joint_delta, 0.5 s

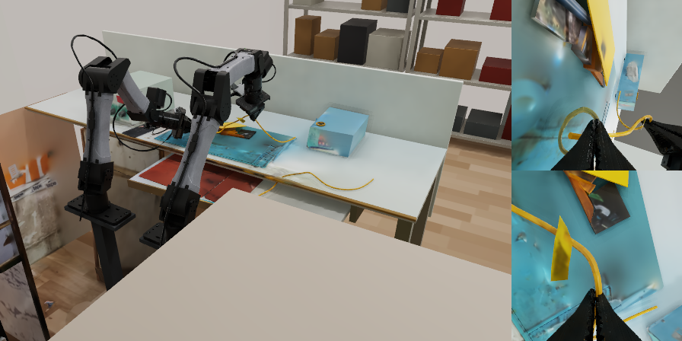R joints 6 133 135 -71 -10 -65, 521 -66 161, 33 21 -92, 91 -33 25, 4. L joints 13 110 54 23 49 -65, 470 128 100, 70 -62 -35, 27 -22 94, 2. Camera -669 -777 724, 75 44 -49, 51 -86 0

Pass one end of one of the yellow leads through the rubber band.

R500500500500501500496 L481496479530479479498
